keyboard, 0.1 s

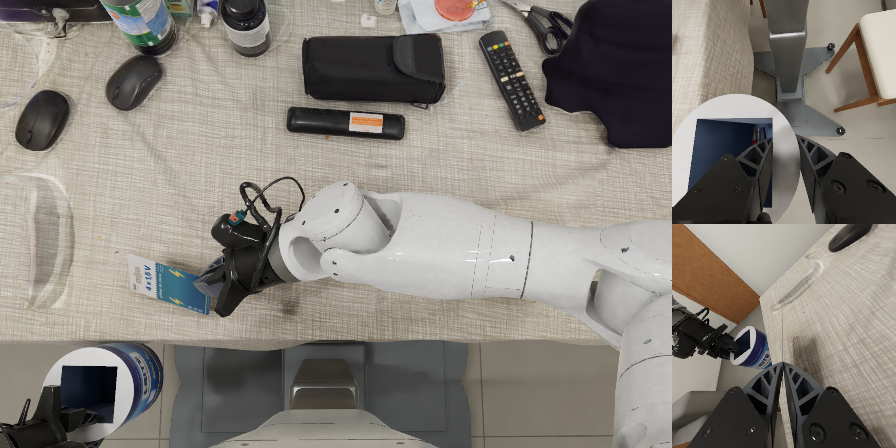R -166 765 41, -79 58 -19, 25 58 77, 1. L -327 837 -163, 33 94 5, -2 6 -100, 27. Camera 849, 2 99 16, 100 -2 0

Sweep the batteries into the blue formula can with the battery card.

R> d12 f3 w6 k2 e2 j1 x1 L> a2 r15 s1 x27
